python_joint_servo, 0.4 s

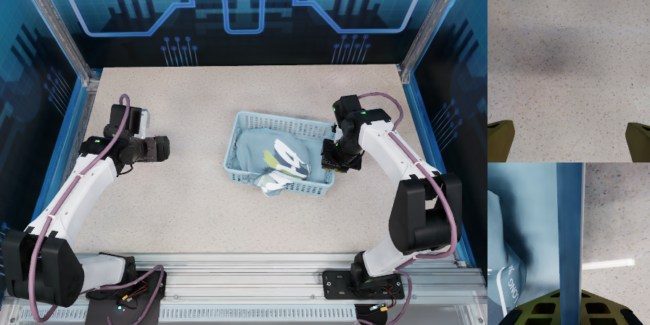R joints 9 90 67 -60 -6 21, 294 -238 105, 11 13 -99, -18 -97 -15, 4. L joints -10 72 56 -40 -4 -11, 324 259 163, 57 -2 -82, 1 -100 3, 79. Camera -171 -11 943, 50 1 -87, 0 -100 -1
right.servo_j([0.160, 1.564, 1.176, -1.045, -0.103, 0.371])
right.gripper.move(0.004)
left.servo_j([-0.179, 1.253, 0.985, -0.695, -0.076, -0.188])
left.gripper.move(0.079)

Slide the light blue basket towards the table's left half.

right.servo_j([0.418, 1.443, 1.075, -0.956, -0.094, 0.551])
right.gripper.move(0.000)
left.servo_j([-0.235, 1.295, 1.137, -0.947, -0.096, -0.247])
left.gripper.move(0.078)
